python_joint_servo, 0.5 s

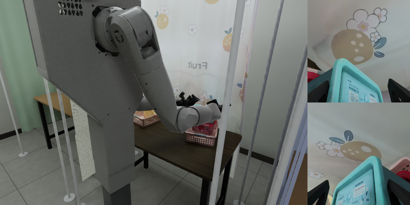R joints -23 -7 12 56 -60 -25 16, 785 -94 223, 78 57 -24, 13 -53 -84, 78. L joints 13 -2 -18 -69 64 -10 -12, 747 45 227, 97 -5 -23, 17 -50 85, 78. Torso joints -116. Base. Head 0 62. Camera -376 -756 723, 62 71 -34, 76 -66 0
right.servo_j([-0.396, -0.122, 0.207, 0.985, -1.049, -0.438, 0.285])
right.gripper.move(0.078)
left.servo_j([0.233, -0.035, -0.319, -1.203, 1.123, -0.180, -0.203])
left.gripper.move(0.078)
torso.move(-0.116)
base.move(0.000, 0.000, 0.000)
head.move(0.000, 1.079)

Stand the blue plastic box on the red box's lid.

right.servo_j([-0.426, -0.135, 0.216, 0.930, -1.043, -0.448, 0.334])
left.servo_j([0.237, 0.017, -0.358, -1.208, 1.187, -0.179, -0.185])
base.move(0.000, 0.000, 0.001)
